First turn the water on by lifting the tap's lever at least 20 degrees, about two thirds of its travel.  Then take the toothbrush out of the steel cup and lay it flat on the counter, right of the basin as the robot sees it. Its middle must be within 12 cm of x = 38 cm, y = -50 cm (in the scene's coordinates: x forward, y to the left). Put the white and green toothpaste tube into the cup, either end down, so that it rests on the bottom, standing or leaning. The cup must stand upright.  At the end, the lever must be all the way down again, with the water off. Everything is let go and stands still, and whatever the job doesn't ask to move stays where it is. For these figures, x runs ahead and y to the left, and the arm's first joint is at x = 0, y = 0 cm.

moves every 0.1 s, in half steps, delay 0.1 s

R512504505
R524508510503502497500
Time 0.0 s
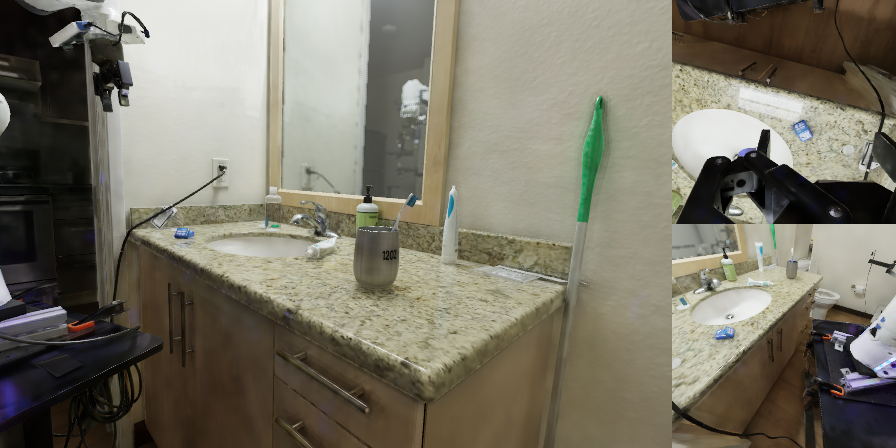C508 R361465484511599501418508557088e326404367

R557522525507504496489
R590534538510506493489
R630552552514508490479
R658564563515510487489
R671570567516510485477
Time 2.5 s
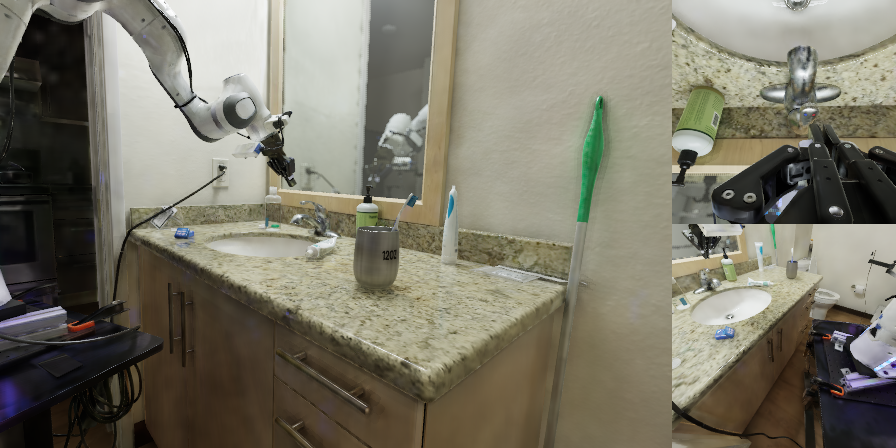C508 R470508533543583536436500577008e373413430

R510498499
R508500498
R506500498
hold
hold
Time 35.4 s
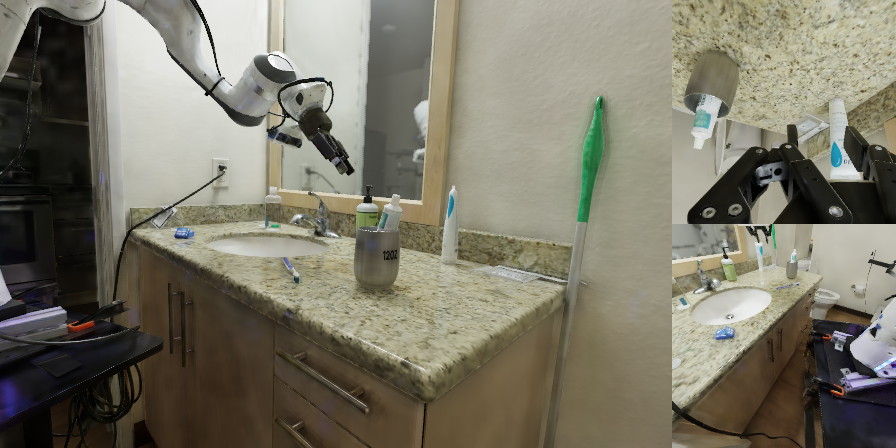C508 R510498470558579479530503595041e377412425

R459512662501436502492
R457514662501436502485
R460516666501438504493
R465518666503438503485
R474520670503438503492
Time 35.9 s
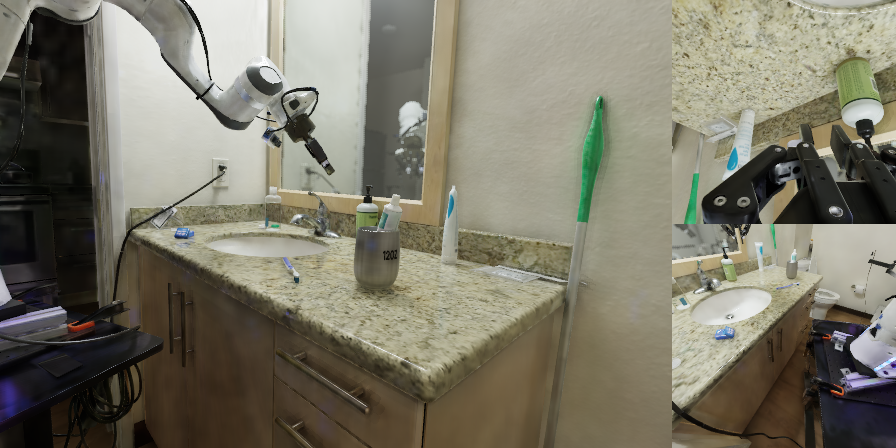C508 R499498502559580504489503599023e376413427

R483522671503440503485
R490524674502440501492
R495526670502442501493
R498528667504444501500
R508538641504454501500
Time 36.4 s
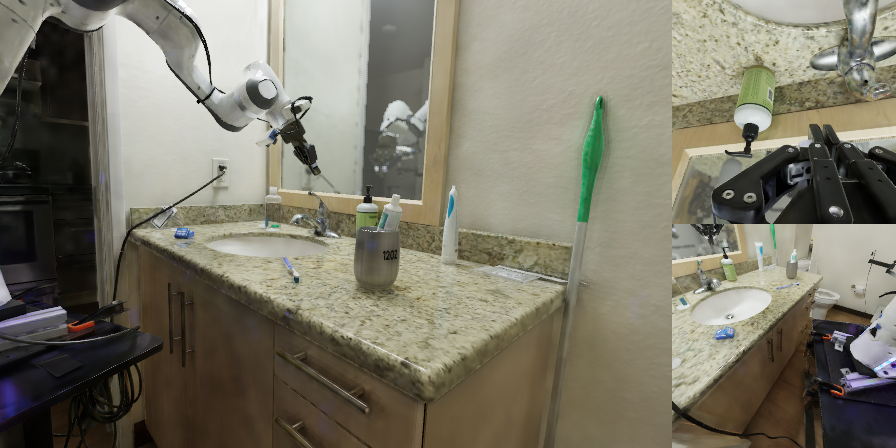C508 R488499533550583526451502587008e380418432

R515546616504464501500
R525548578504478499500
R528546548504488499500
R531536527504494499500
R529528514
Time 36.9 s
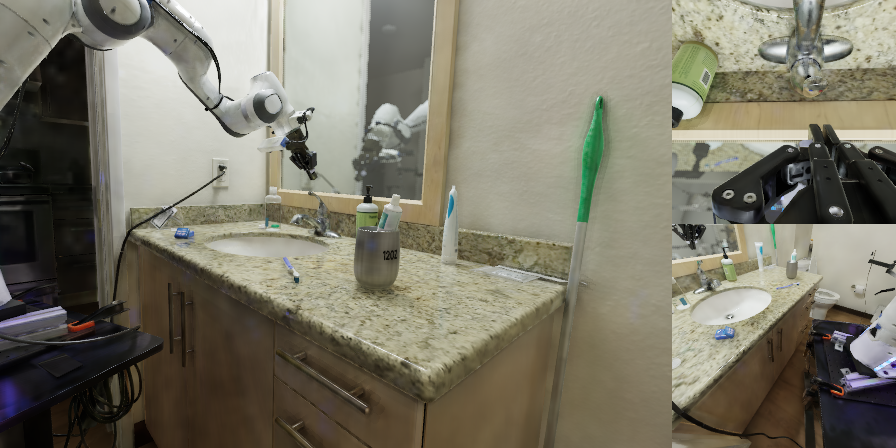C508 R487503548544583534437501577008e385425437

R528522509
R526520505
R524520505
R523522506
R520520505
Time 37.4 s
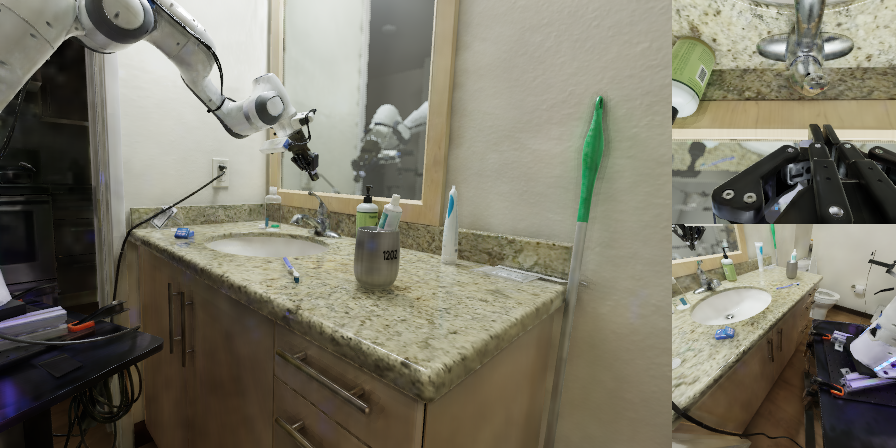C508 R488504548544583535436501577008e387427438

R514516504
R507508504
hold
R498494501
R498494499
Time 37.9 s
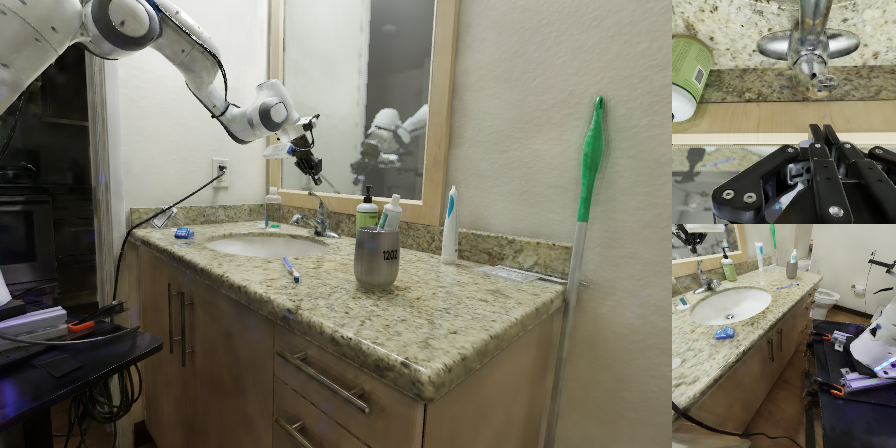C508 R491506549544582536436500577008e389429439

R495496497
R494500495
R494500495
R496500495
R496500495
R496500495
R496500495
R494526495
R494552495
R483554486
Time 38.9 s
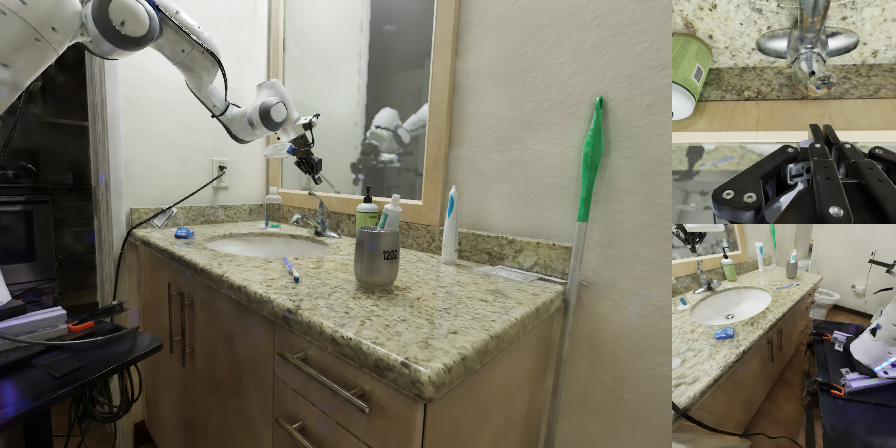C508 R490508549544582536436500577008e389429439

R477548479
R469540473
R463532465
R457536458
R449546452
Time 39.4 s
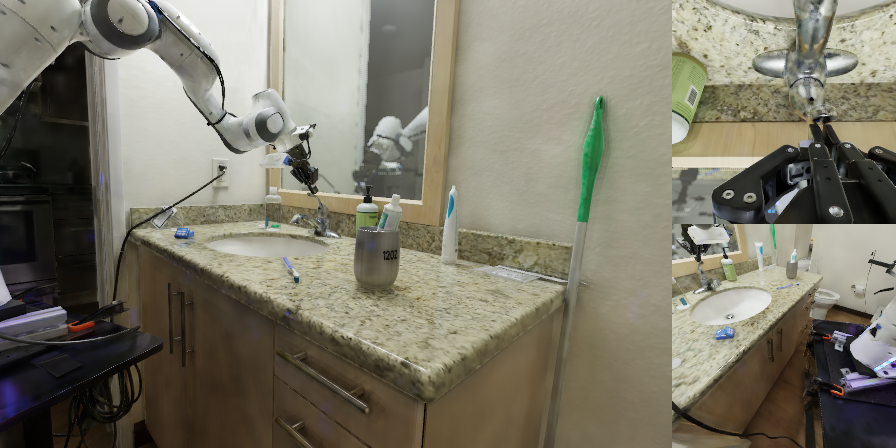C508 R486515547543582538435499576008e388428438

R457550460
R468552470
R479544479
R485536485
R488528489
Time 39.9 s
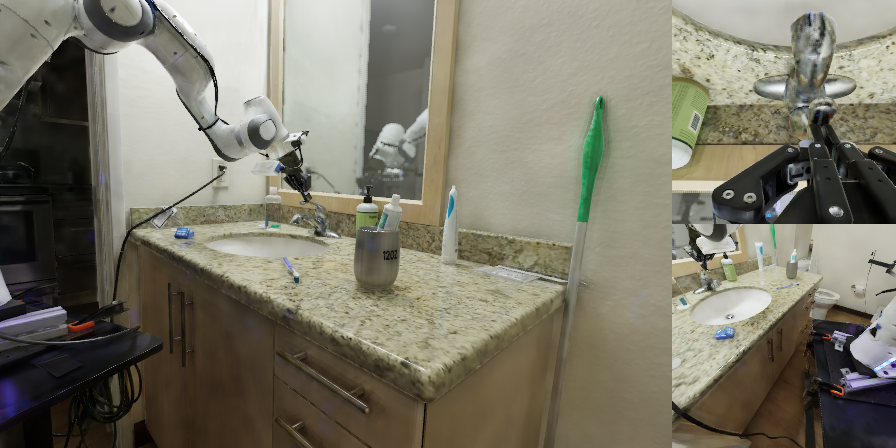C508 R482520543544582538435499576008e386426438

R488528489
R488518489
R488508489
R485484485
R482462482
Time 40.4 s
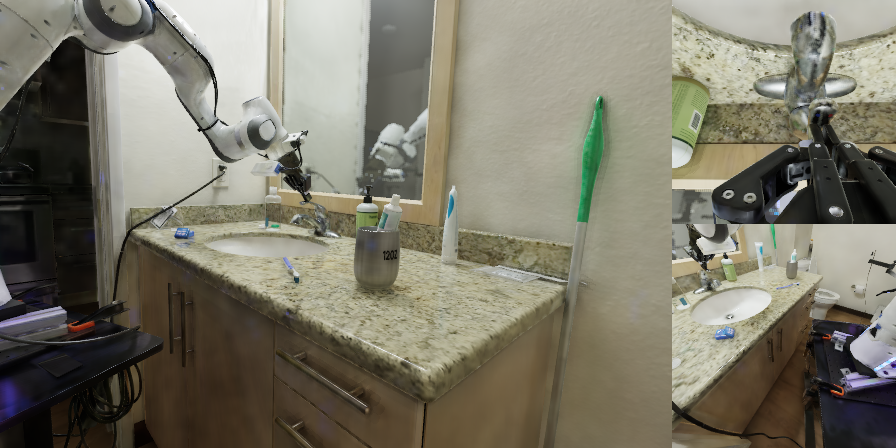C508 R482520543544581538436500576008e385425437

R469438473497504503526
R461416466498504501526
R454416463499504502540
R453426459499502502540
R461450467499502502530
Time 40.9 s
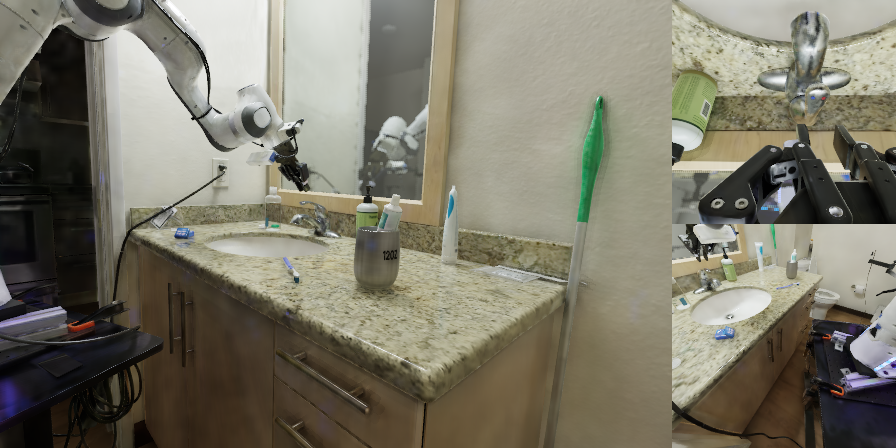C508 R478510539545581537436501577039e381420434

R474472476499502502521
R485486484499504504512
R491492490
R496490495
R497488497
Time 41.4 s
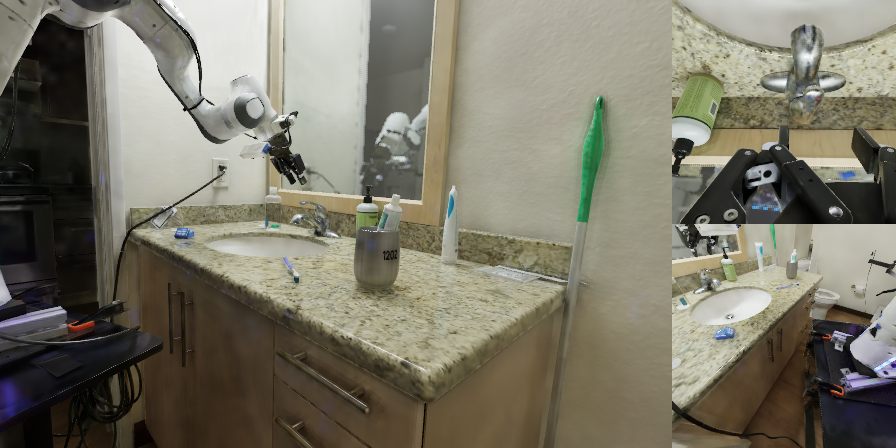C508 R475508537544582536436501577060e378416431

R497486497
R499488498
R499494498
hold
hold
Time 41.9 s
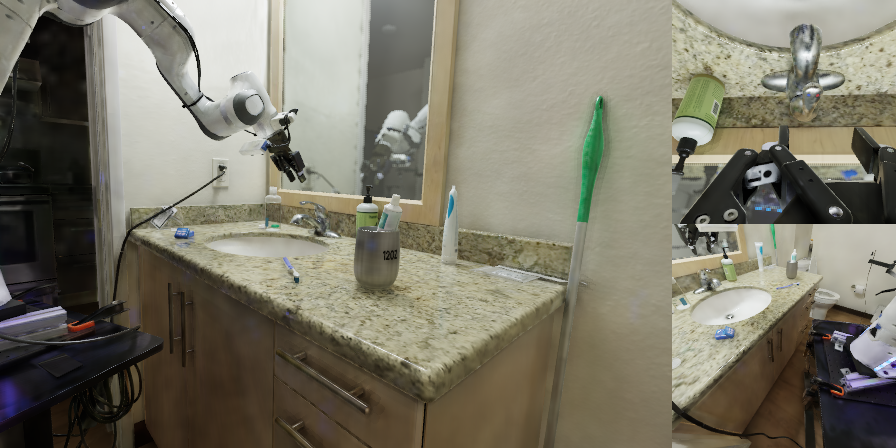C508 R475506536544582536437500578060e377415430

hold
hold
hold
hold
hold
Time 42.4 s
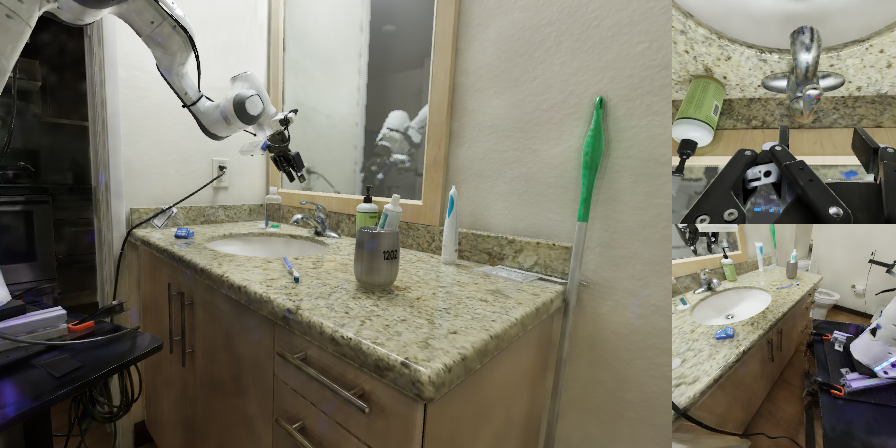C508 R475506536544583535437500578060e377415430

hold
hold
hold
hold
hold
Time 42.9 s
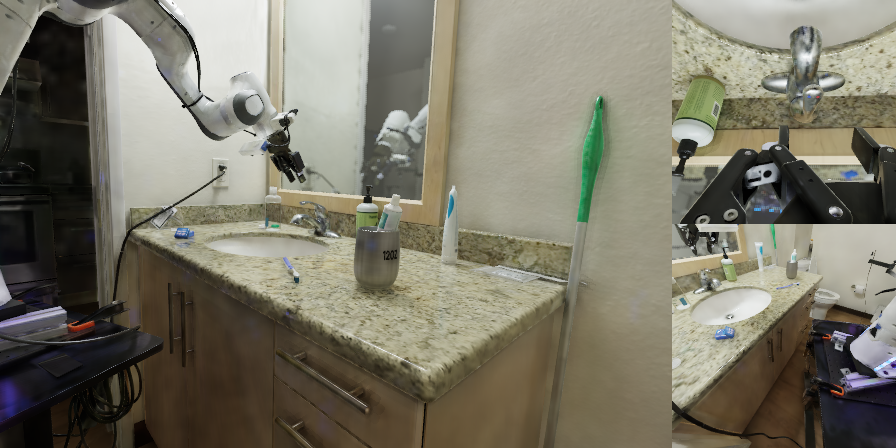C508 R475506536544583535437500578060e377415430

hold
hold
hold
hold
hold
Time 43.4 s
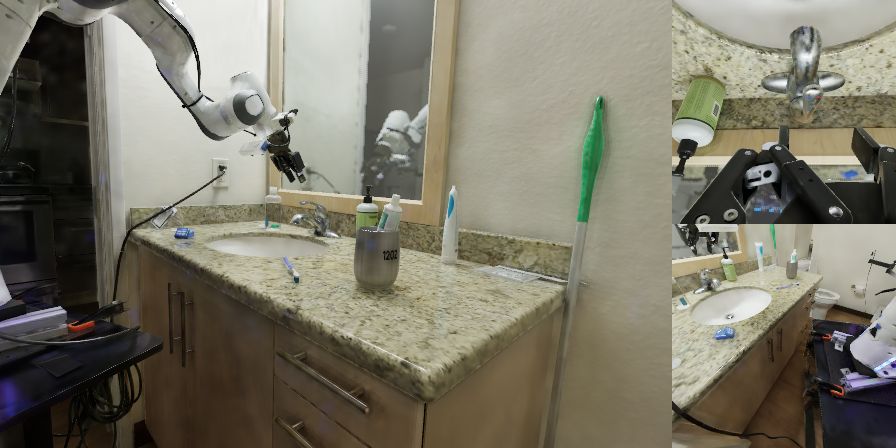C508 R475506536544583535437500578060e377415430

done
